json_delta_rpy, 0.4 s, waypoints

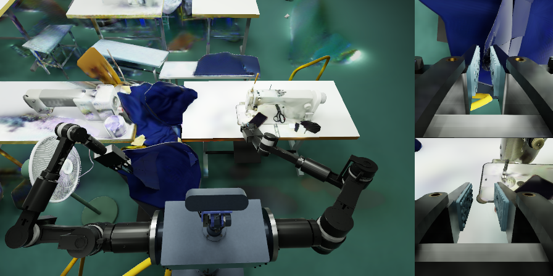R 692 -248 119, 86 7 -51, 8 -100 0, 25. L 352 394 211, 4 -26 -96, 24 -94 26, 11. Camera -136 38 1234, 55 -3 -84, -3 -100 2

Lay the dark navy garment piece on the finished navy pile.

{"right": {"position": {"x": -0.1, "y": -0.1, "z": -0.2}, "grip": 0.32}, "left": {"position": {"x": -4.3, "y": 41.5, "z": -58.0}, "rotation": {"roll": -1.9, "pitch": 0.2, "yaw": 1.9}, "grip": 0.00}}
